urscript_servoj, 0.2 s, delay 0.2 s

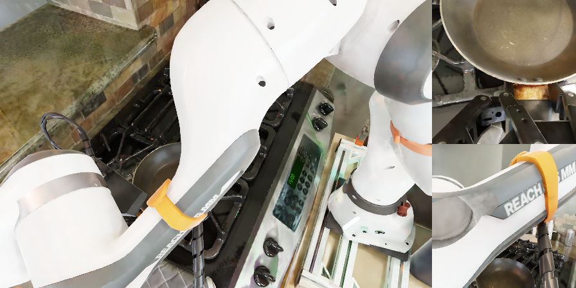R joints 33 27 18 -93 -25 86 -25, 420 338 138, -10 -57 -81, -99 16 1, 41. Camera 189 482 685, 28 -55 -79, -89 -45 0
servoj([0.5818, 0.4708, 0.3084, -1.6159, -0.4360, 1.5050, -0.4295])
rq_move(136)

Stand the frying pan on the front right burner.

servoj([0.4663, 0.3018, 0.2927, -1.8595, -0.4235, 1.6234, -0.4715])
rq_move(250)
